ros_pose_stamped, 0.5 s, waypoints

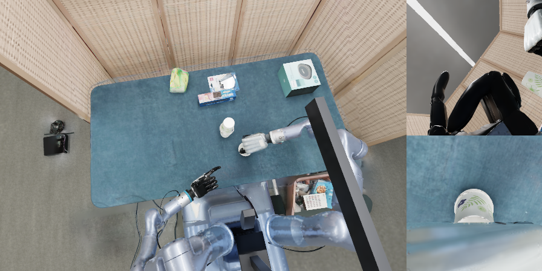R 355 -116 88, 0 0 -100, -30 95 0, 53, tips -21 87 126, -34 130 142, -36 73 93, -45 82 72, -60 80 61. L 235 78 193, 59 -39 70, 42 -59 -69, 88, tips 34 73 135, 45 148 136, 41 79 82, 52 86 67, 65 83 53. Camera 139 135 1113, 28 -4 -96, -15 -99 -1
right_pose: {position: {x: 0.3545, y: -0.1159, z: 0.0879}, orientation: {x: -0.152, y: 0.988, z: 0.001, w: 0.000}}
right_gripper: {position: 0.0526}
right_thumb: {thumb_x: -0.0213, thumb_y: 0.0871, thumb_z: 0.1260}
right_index: {index_x: -0.0341, index_y: 0.1295, index_z: 0.1425}
right_middle: {middle_x: -0.0358, middle_y: 0.0730, middle_z: 0.0933}
right_ring: {ring_x: -0.0450, ring_y: 0.0823, ring_z: 0.0716}
right_little: {little_x: -0.0595, little_y: 0.0799, little_z: 0.0606}
left_pose: {position: {x: 0.2350, y: 0.0783, z: 0.1928}, orientation: {x: -0.225, y: 0.312, z: -0.863, w: 0.326}}
left_gripper: {position: 0.0878}
left_thumb: {thumb_x: 0.0343, thumb_y: 0.0733, thumb_z: 0.1345}
left_index: {index_x: 0.0447, index_y: 0.1480, index_z: 0.1359}
left_middle: {middle_x: 0.0411, middle_y: 0.0793, middle_z: 0.0819}
left_ring: {ring_x: 0.0525, ring_y: 0.0863, ring_z: 0.0665}
left_little: {little_x: 0.0649, little_y: 0.0828, little_z: 0.0526}

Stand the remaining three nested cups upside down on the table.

right_pose: {position: {x: 0.3552, y: -0.1157, z: 0.0835}, orientation: {x: -0.151, y: 0.989, z: 0.000, w: 0.001}}
right_gripper: {position: 0.0501}
right_thumb: {thumb_x: -0.0214, thumb_y: 0.0870, thumb_z: 0.1262}
right_index: {index_x: -0.0341, index_y: 0.1296, index_z: 0.1425}
left_pose: {position: {x: 0.2350, y: 0.0783, z: 0.1926}, orientation: {x: -0.226, y: 0.312, z: -0.863, w: 0.327}}
left_gripper: {position: 0.0944}
left_thumb: {thumb_x: 0.0341, thumb_y: 0.0740, thumb_z: 0.1341}
left_index: {index_x: 0.0448, index_y: 0.1472, index_z: 0.1360}
